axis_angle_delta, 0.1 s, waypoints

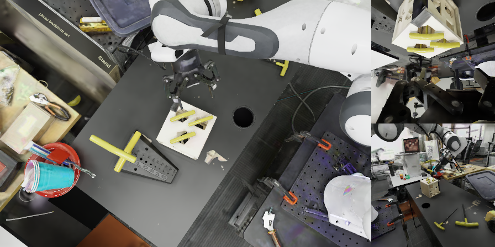R 550 44 235, -59 44 -68, -59 -81 -1, 88. Camera 476 209 1111, 8 -11 -99, -83 -56 0

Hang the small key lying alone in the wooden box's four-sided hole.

position: -0.5 0.4 0.8; rotation: -0.24 0.80 -0.55 1.1
